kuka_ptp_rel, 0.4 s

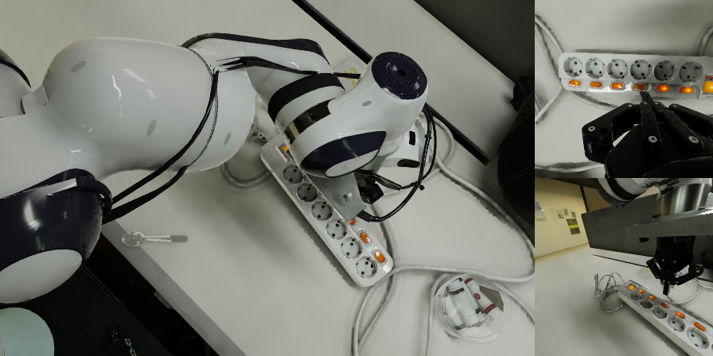R joints -4 38 -15 -106 6 134 -13, 568 -208 93, -17 -5 -99, 15 99 -7, 0. Camera 311 -277 1039, 19 18 -97, 69 -73 0

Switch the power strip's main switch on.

PTP_REL {A1 1.39, A2 0.28, A3 2.00, A4 1.33, A5 1.47, A6 -3.71, A7 2.16}
GRIP(0.0)
